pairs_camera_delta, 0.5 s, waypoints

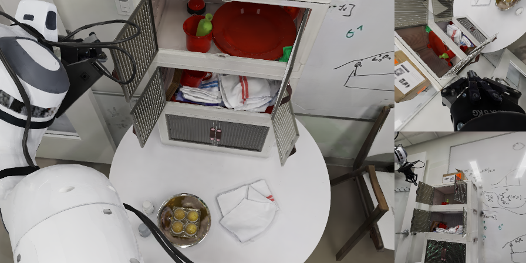R -215 -166 750, 37 -19 91, -74 53 41, 1. Camera 1315, 0 -50 -87

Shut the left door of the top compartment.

position x=+55 y=-31 z=+8 rotation rx=-3.3 ry=+1.4 rz=-3.4 grip=+1
